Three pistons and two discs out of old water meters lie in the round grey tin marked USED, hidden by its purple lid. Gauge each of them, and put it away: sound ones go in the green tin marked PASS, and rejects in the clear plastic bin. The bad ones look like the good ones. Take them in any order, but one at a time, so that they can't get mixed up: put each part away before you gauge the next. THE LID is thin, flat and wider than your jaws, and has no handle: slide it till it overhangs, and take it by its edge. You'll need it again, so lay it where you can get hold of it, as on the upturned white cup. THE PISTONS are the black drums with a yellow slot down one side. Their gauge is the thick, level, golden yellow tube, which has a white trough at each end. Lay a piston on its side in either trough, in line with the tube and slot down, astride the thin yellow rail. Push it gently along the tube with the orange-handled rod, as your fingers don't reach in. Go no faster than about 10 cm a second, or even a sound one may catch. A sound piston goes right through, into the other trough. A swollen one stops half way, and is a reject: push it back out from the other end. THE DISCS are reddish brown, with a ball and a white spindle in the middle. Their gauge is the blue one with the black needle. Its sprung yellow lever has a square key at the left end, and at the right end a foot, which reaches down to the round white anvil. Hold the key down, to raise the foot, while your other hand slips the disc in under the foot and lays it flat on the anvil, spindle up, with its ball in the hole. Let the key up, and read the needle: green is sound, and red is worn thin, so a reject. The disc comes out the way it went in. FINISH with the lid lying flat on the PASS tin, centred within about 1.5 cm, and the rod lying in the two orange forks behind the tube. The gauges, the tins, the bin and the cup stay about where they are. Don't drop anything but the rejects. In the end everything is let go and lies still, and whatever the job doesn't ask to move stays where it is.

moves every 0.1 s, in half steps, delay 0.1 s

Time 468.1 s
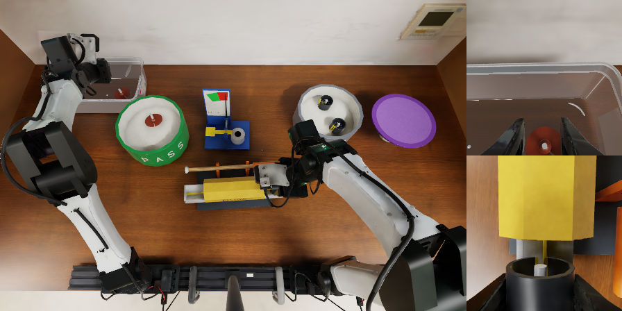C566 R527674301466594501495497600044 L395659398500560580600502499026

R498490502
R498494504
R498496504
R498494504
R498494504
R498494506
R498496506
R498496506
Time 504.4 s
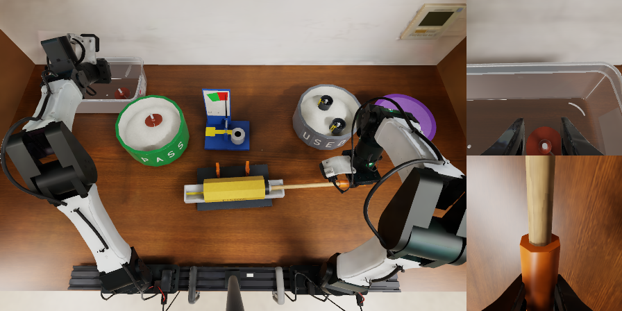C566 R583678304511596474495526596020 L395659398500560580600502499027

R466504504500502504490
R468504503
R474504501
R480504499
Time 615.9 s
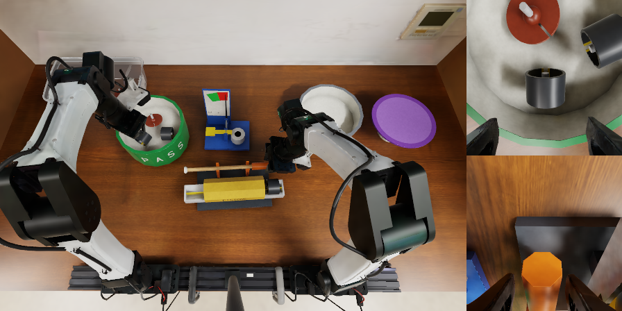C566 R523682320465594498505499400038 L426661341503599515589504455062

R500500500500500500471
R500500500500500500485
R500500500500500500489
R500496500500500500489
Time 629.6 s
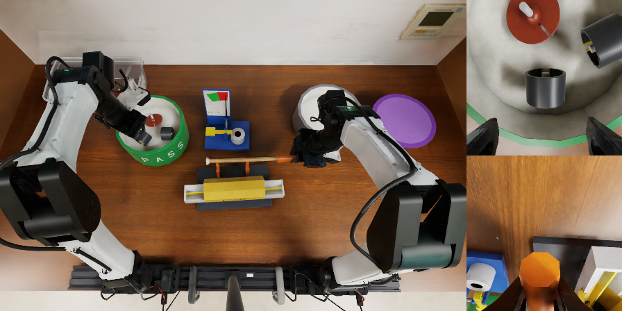C566 R541672322464593504505506400020 L426661341503599515589504455062

R464504494498508500490
R468506498500506498490
R466506498
R470506497
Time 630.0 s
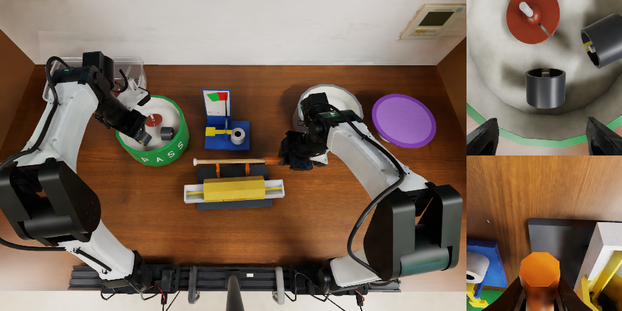C566 R531673320463593504504506400020 L426661341503599515589504455062

R488504501
R492506500500502496490
R494508502
R490510502502498496490
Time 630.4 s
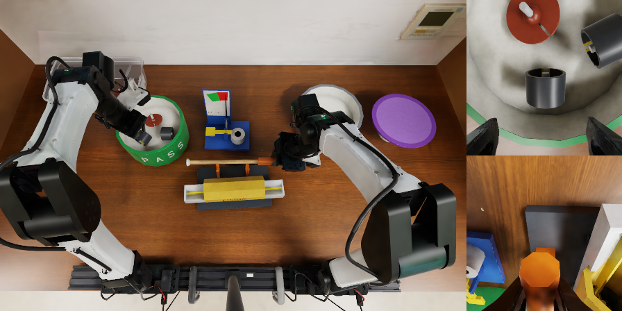C566 R527673320462593504503506400020 L426661341503599515589504455062

R492512502
R492512502502498494490
R492514502502498494490
R498514502500498494490
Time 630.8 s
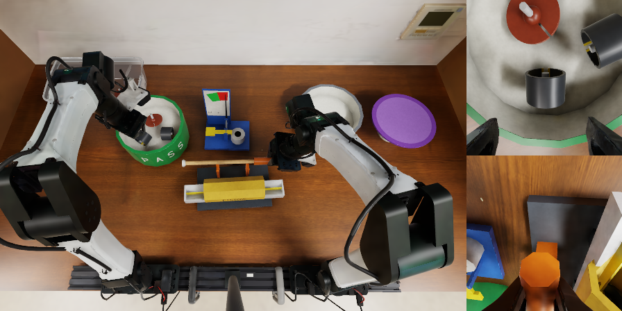C566 R524673320462592505505508400020 L426661341503599515589504455062

R504514502
R508514502498502494490
R508514502498502494490
R508514502500502494490
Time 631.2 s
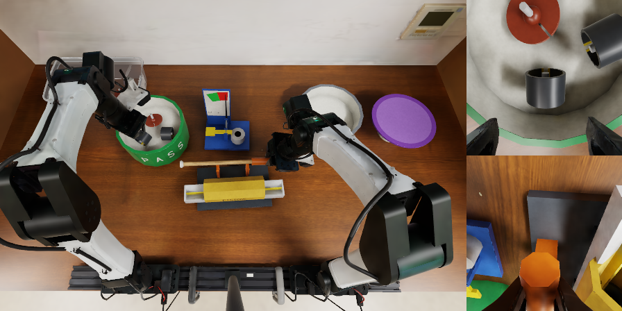C566 R522673320461592506506508401020 L426661341503599515589504455062

R508514502
R508512502
R504508502
R502508502
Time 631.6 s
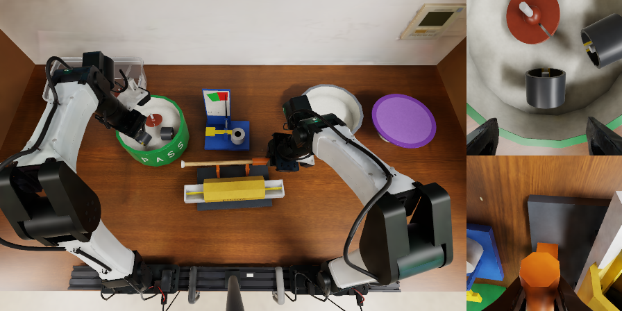C566 R523674320463593506505509401020 L426661341503599515589504455062

R502506500
R500504500
hold
hold
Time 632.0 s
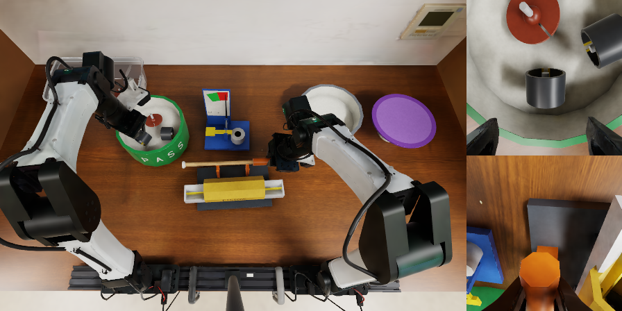C566 R523675320464593506505508400020 L426661341503599515589504455062

R498512500494498500490
R498520500492498498490
R498520502492498498490
R496510504
R496504506498498500490
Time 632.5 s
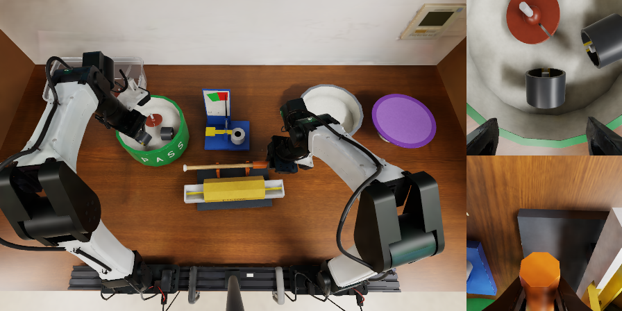C566 R524679319465594501505503400020 L426661341503599515589504455062

R494506508498498500490
R494504508
R494502508498498500490
R494504508498498498490
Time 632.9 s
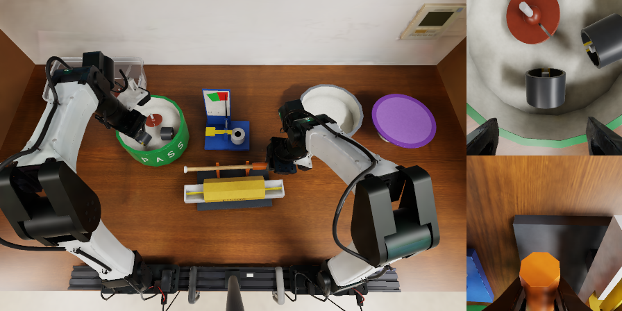C566 R523681319466594499505501400020 L426661341503599515589504455062

R494504508
R494498506
R496496504
R496496506
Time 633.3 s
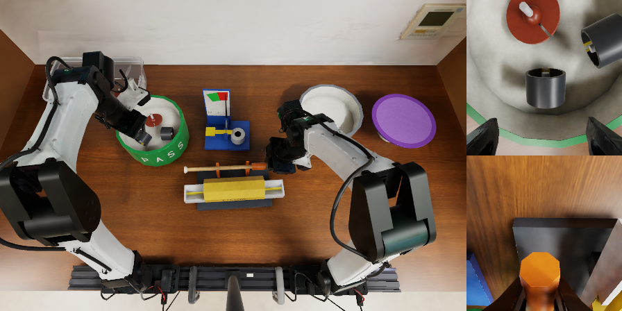C566 R523682319466594498505499400020 L426661341503599515589504455062

R496496506
R496496504
R498496506
R500496506
R500496506
R502496504
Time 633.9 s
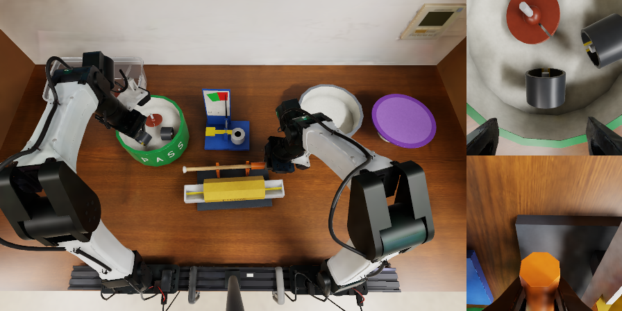C566 R522682320466594498506500400020 L426661341503599515589504455062

R502496502
R500496502
hold
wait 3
R500498500500500502518 L520498505500506500476
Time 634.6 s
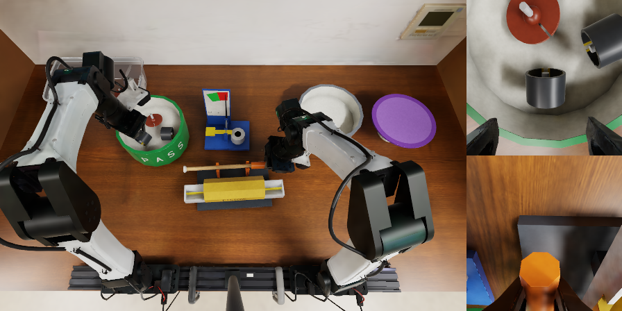C566 R523682320467594498506500400020 L426661341503599515589504455062

R500498500500500502518 L543496510500512500476
R500492500500500502514 L567494513500518500489
R500488502502500502500 L585492516500524500500
R506476496508500502500 L589494516500524502500
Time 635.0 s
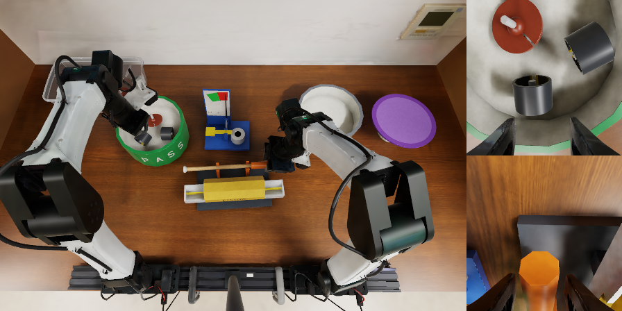C566 R523682320467594498506500400037 L432660341504599515586504449039

R510464490512498503500 L587498514498524502500
R529462489518504509500 L587500510498524502500
R549472484523508515500 L587500510498524502500
R569492483523514521500 L586502508498524502500
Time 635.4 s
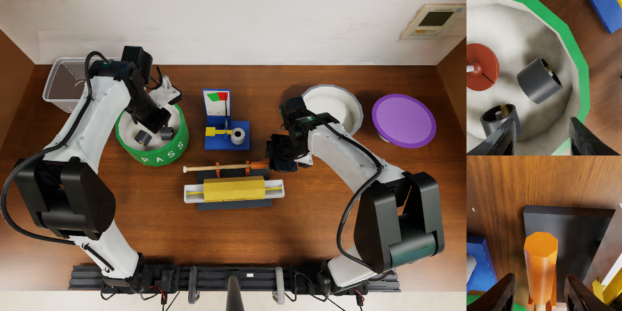C566 R524677320464593505505507400037 L447660342506599514578504437039

R575502484523514525500 L586502506498524502500
R573504485525512527500 L586504502498524504500
R571502485527510529500 L588504500498524504500
R567498483529508527500 L588506498498524504500
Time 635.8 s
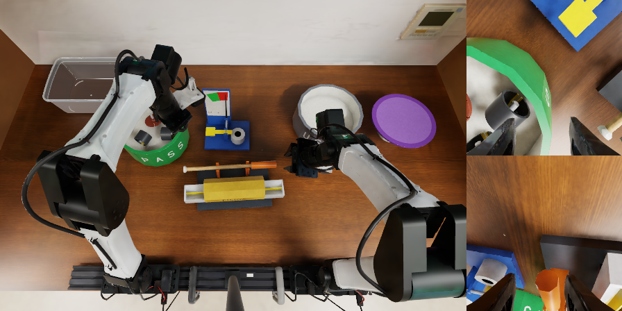C566 R539677321457587523491521403037 L461660342506599512568505427039

R565498483531506527500 L588508496498524502500
R563496485535506524500 L586512492498524502500
R561496485537506522500 L586512490498524502500
R559494485537504520493 L585512486498526504500
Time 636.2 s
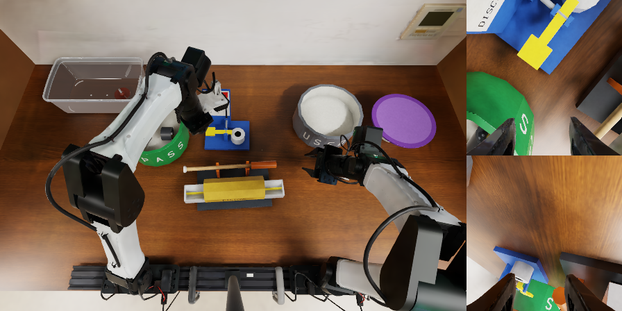C566 R553678321451577542479536409037 L475661341507599511558505418039

R559494485537502518493 L585514484498526504500
R559494487539502516495 L585516480498526504500
R559498485541502514500 L583518478498526504500
R557504483539502514500 L583518476498526504500
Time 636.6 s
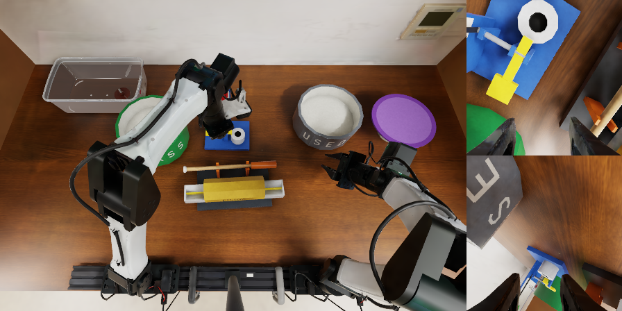C566 R568676322452563560469552420031 L489663338507599509546505411039

R555506481537502514500 L581520474498528504500
R553502483537500510500 L581522470500528502500
R553500483538500508500 L579524468498528504500
R555498485538500506500 L578524464498528504500
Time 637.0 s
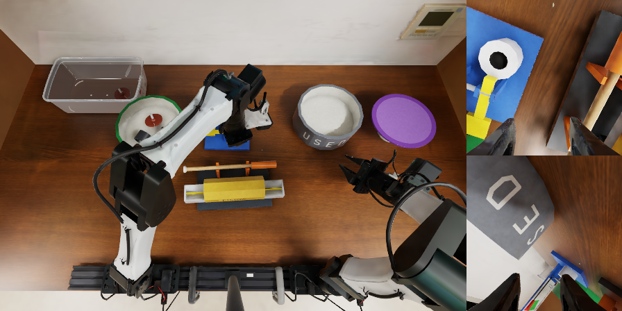C566 R580677322454551573464564432031 L500665334507599507535504406039

R557498485538502504500 L578526464498528504500
R560494489540502502500 L574528460498528504500
R564488493540502500500 L574528458498528502500
R566488493538502498500 L570532457498526504500
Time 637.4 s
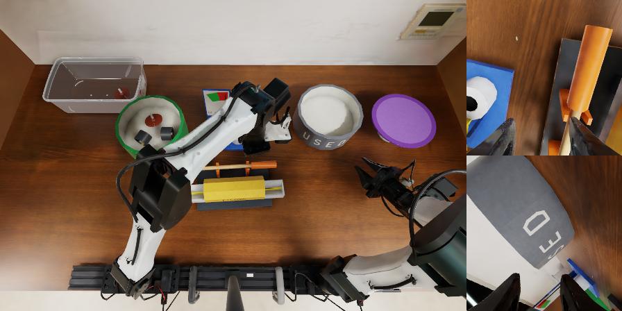C566 R593678321459537583461575447031 L512669328507600506521504402039

R570484493538502496500 L568536457498524504500
R570486493536502494500 L551544470496518506500
R570488491534502494500 L531552483494512506500
R568490491530500497500 L516552495494506508500
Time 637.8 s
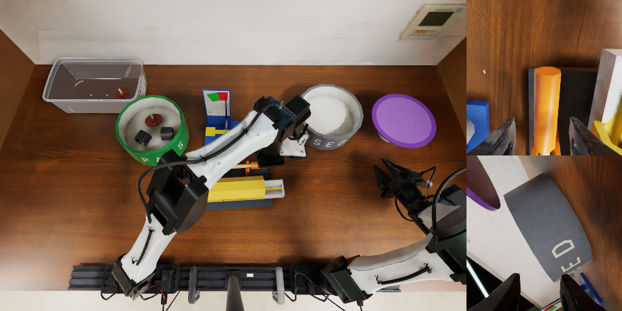C566 R607678322465524591464586464031 L522674320505600503509502400039

R568494489526500499500 L510550500494504508500
R570494489526500495500 L512534501498504504500
R570494489524500491500 L510518500
R563496487520500491500 L510506500
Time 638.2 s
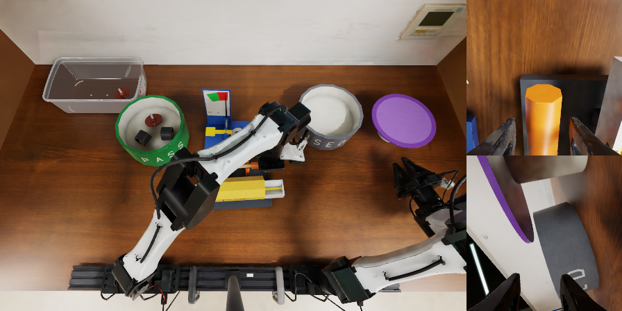C566 R624677322471510595477596483031 L523681320500600499508499400039

R555498487516500491500 L510506500
R541502488512498495500 L510506500
R531504487508498498500 L510506500
R525506487504498498500 L510506498
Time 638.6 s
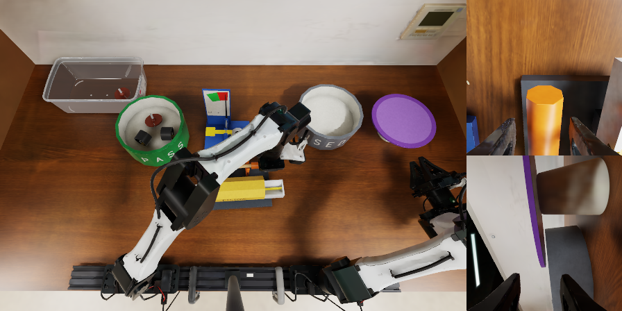C566 R635675322474503596490599494031 L523681320501600499507499400039

R523504487504500496500 L508506498
R522502489506500492500 L506504500
R516506489504500494500
R508510490
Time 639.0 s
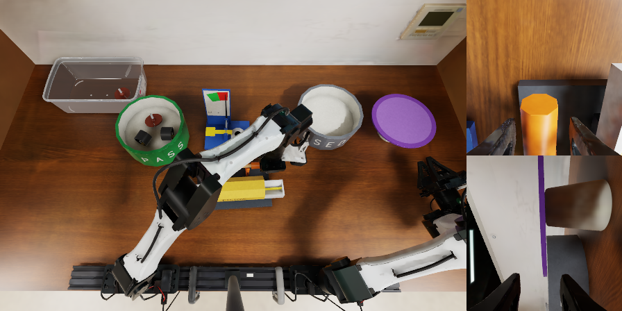C566 R640674322475501597496600498031 L524682319500600500506500400039

R507508488502498500500
R509508488502498498500
R511512487500500500500
R511510487500500500500
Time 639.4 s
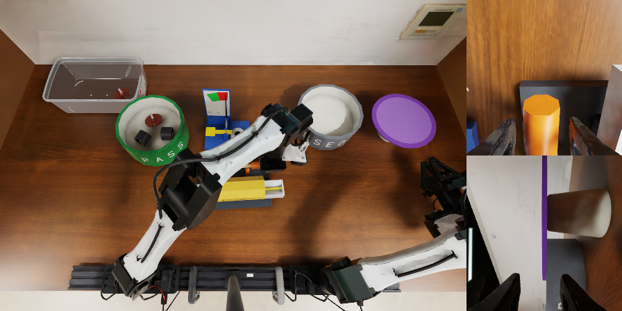C566 R642674321475500597499600499031 L524682319501600500506500400039

R508508490
R502510490
R498510490
R498510490
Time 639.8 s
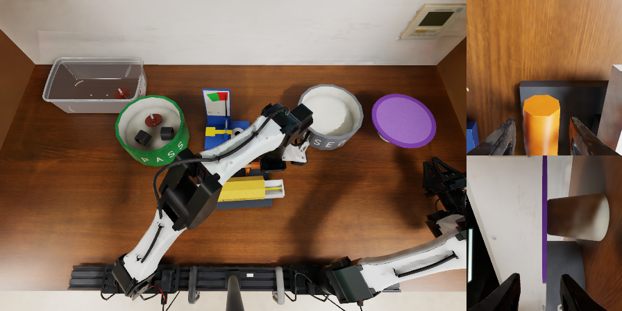C566 R643674321476500597500600500030 L524682319501600500506500400039

R498510490
R498510490
R498508490
R496504494
R496502496
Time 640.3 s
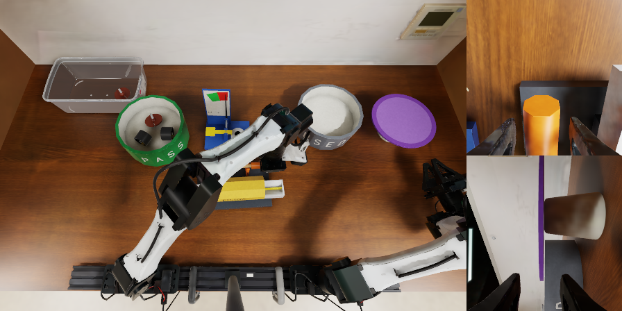C566 R643675320475500597500600500030 L524682319501600500506500400039

R496502498
R496502498
hold
hold
R498504498
R498504498
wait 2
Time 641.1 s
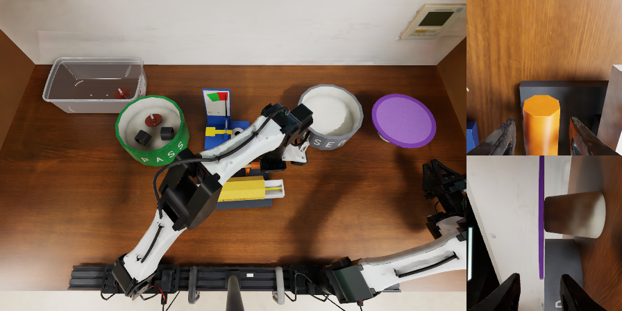C566 R643675320475500597500600500030 L524682319501600500506500400039

hold
hold
hold
L500500500498500500471
L500500500498500500471
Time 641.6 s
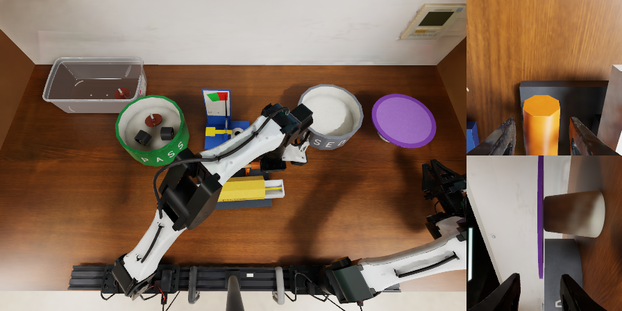C566 R643675320475500597500600500030 L524682320501600500506500400031

L498500500500500500486
L498500500500500500491
L496498498500500500491
L496494498500500500491
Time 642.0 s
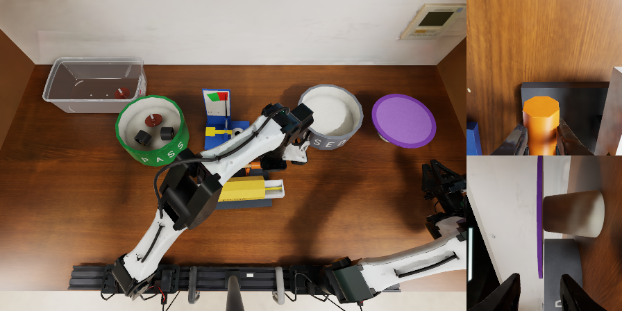C566 R643676320475500597499600499030 L524682320501600500506500400019

L496478498502500498490
L496462498506500494490
L494442498508502492490
L488424497510504490490
L466416504510504490490
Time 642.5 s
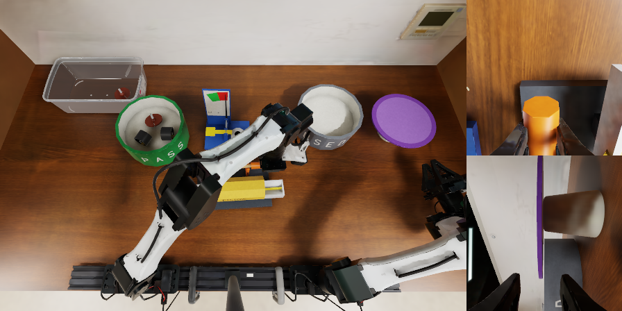C566 R643676320475500597499600499030 L524682319501600500506500400019

L442418507510504490490
L422432512508504494490
L413444518506502494490
L413454518506498494490
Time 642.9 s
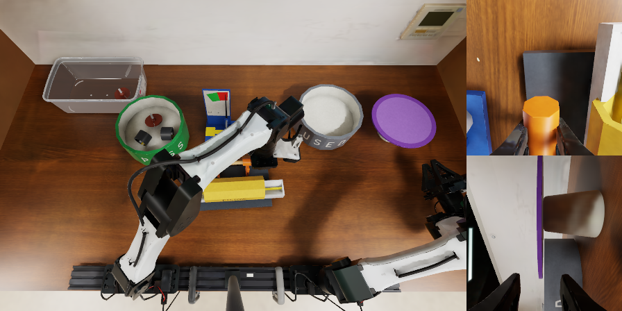C566 R643676320475500597499600499030 L518673319503600502504502400019

L415458514506494494490
L444462509506494494490
L450462506506486494490
L452466506506478494490
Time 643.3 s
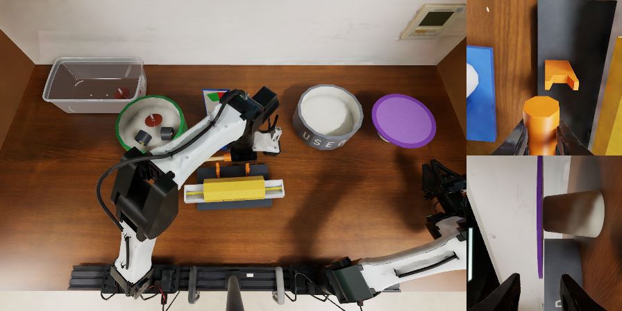C566 R643676320475500597499600499030 L504670322503600502508502400019

L454468502504476494490
L456468508504466494490
L462470506504464494490
L466472502504464496490
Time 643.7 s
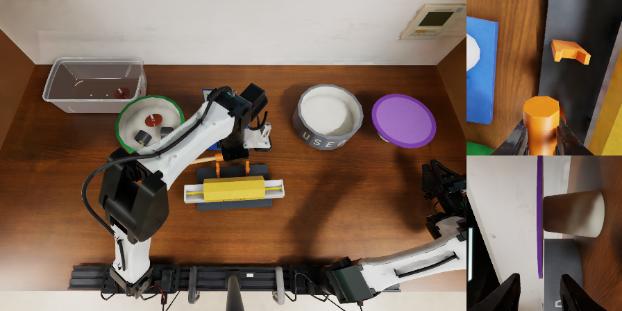C566 R643676320475500597499600499030 L498669323502600502519501402019

L474472499504472496490
L476472499504474496490
L474474499504474498490
L470474497504472498490
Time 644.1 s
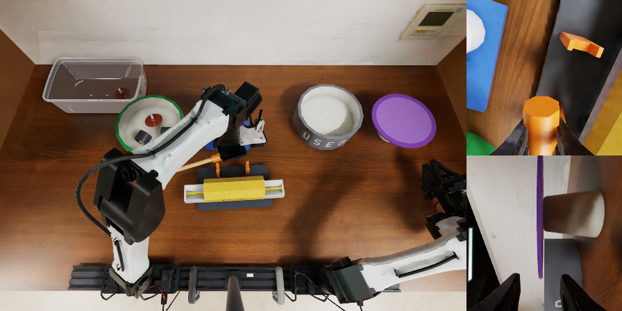C566 R643676320475500597499600499030 L495669323502600502530501405019

L470474497504470498490
L470472497504472498490
L476472497504480498490
L482474497504486498490
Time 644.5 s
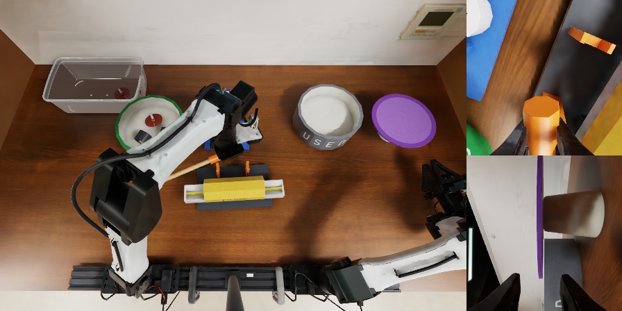C566 R643676320475500597499600499030 L493669323502600501541501409019

L484476497504492498490
L486476497506494498490
L486476497506494498490
L486476495504494498490
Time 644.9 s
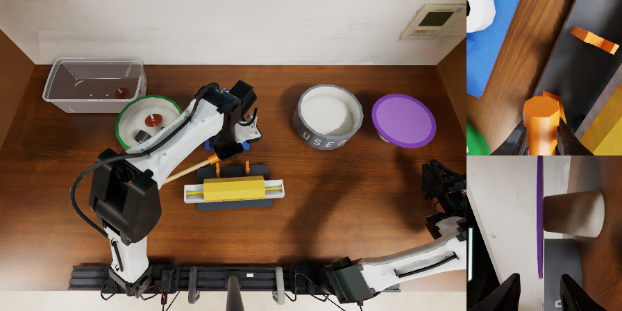C566 R643676320475500597499600499030 L492668323502600501544501410019

L488478499504496498490
L492488500
L496498498
L498504498
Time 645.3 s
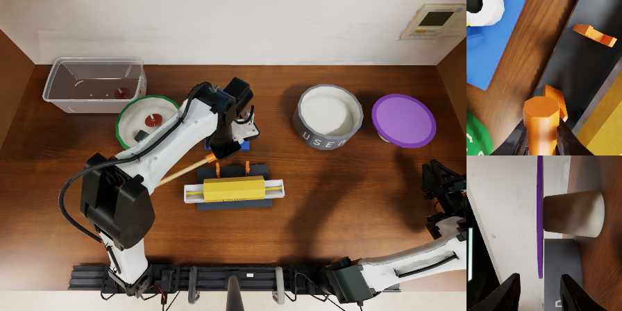C566 R643676320475500597499600499030 L491665323503600504546502411019

hold
hold
L486500501498484502490
L472500499498466502490
L460498502498454502490
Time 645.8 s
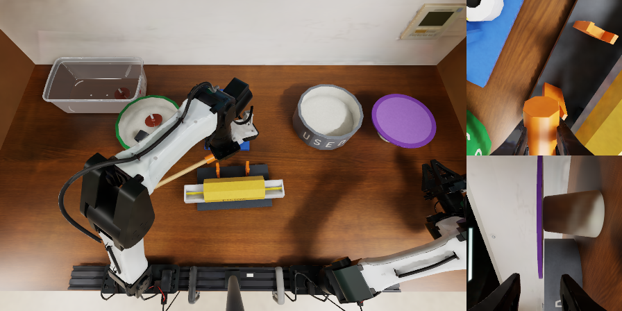C566 R643676320475500597499600499030 L490665323502600503549502413019

L458496502498448502490
L460492504498446502490
L460494502498444502490
L460496502498444502490
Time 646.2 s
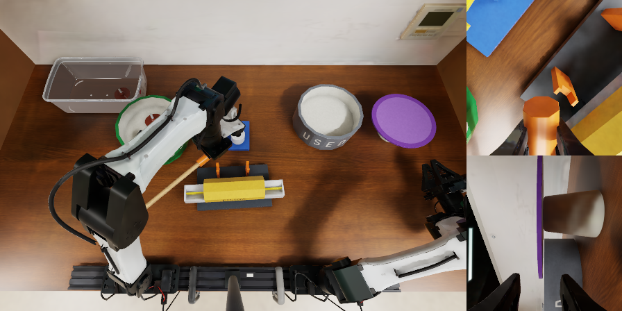C566 R643676320475500597499600499030 L483665323500600501567501426019

L458496500498444502490
L460496500498444504490
L460496500498444504490
L460496500500444504490
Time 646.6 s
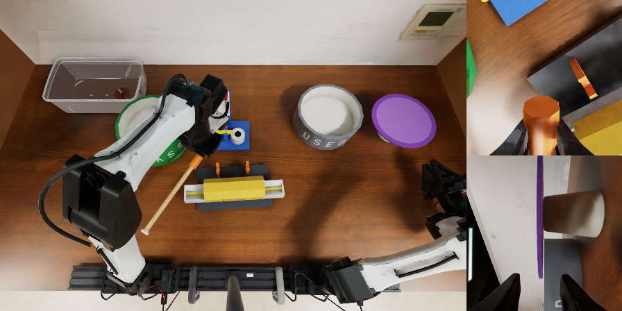C566 R643676320475500597499600499030 L475665323497600498587502451019

L458496500500444504490
L458496498500444504490
L460498500498444504490
L460498498498444504490
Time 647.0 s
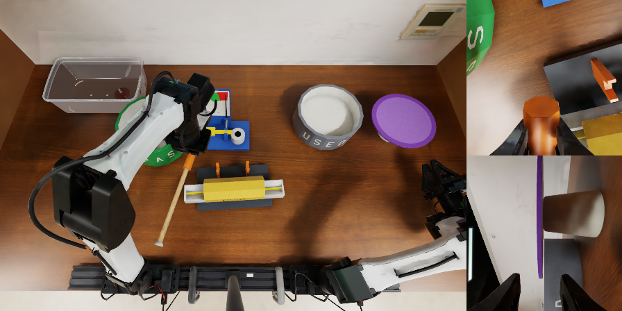C566 R643676320475500597499600499030 L468665323496600496597503477019

L460500500498444504490
L458500498498444506490
L458498498498444506490
L458500498498444506490
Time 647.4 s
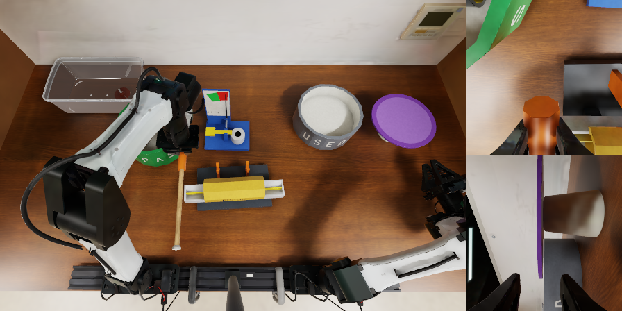C566 R643676320475500597499600499030 L461665322495600492600506506019

L460498498500444506490
L458500496500444506490
L460500496498444506490
L458500494498444506490
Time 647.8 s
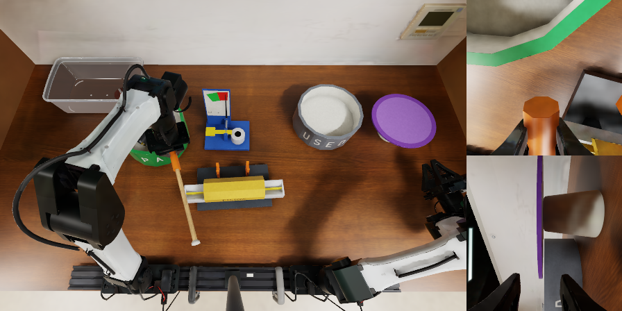C566 R643676320475500597499600499030 L454665322494599489594509534019

L460502496498444506490
L460502494498446506490
L460502494498446506490
L460502494496446506490
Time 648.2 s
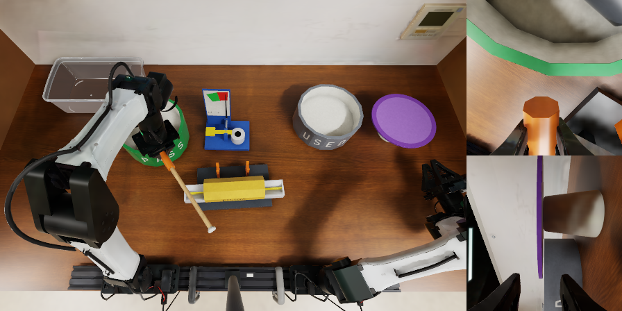C566 R643676320475500597499600499030 L447666321495599486580513558019

L460502494496444506490
L462502494496444508490
L462504494496444508490
L462506494496446506490
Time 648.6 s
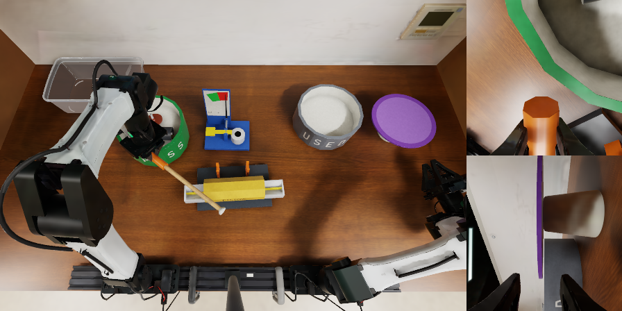C566 R643676320475500597499600499030 L440666320495598483560517578019

L460508494494446506490
L461510490494446506490
L464512492492446506490
L463514490492446506490
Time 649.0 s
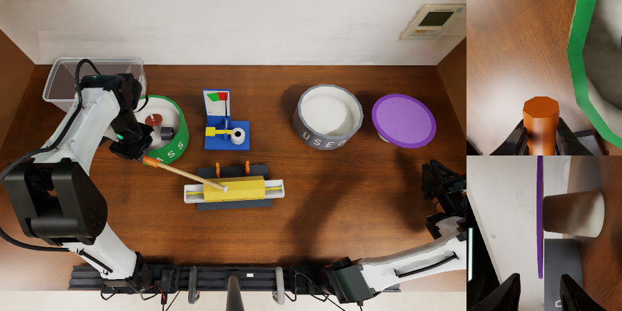C566 R643676320475500597499600499030 L432666319497598480535519592019

L463516490492446506490
L459520486490452504490
L457522480488460503490
L447526474488472501490
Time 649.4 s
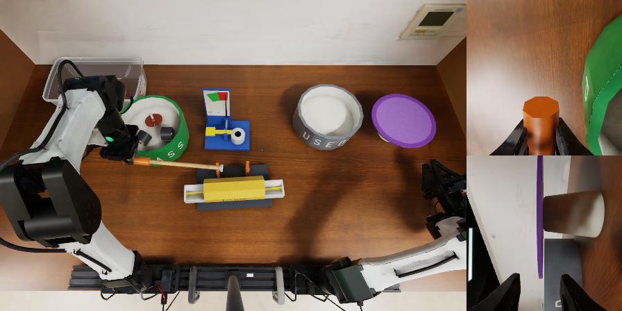C566 R643676320475500597499600499030 L425666317499598478509522597019

L441528471490484498490
L434532465492492498490
L432532463494500498490
L440532455496504500490
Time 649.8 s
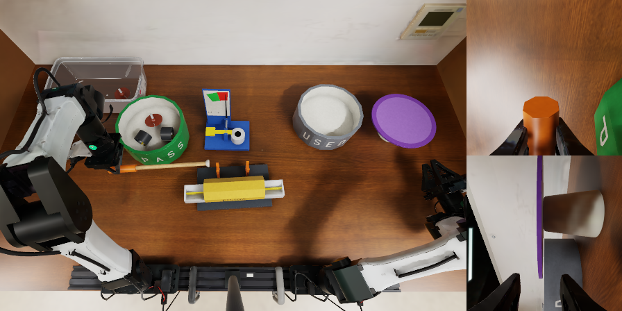C566 R643676320475500597499600499030 L416668311503596474496526596019

L450526454
L466516464500506502490
L479514471502506502490
L491516474502504502490
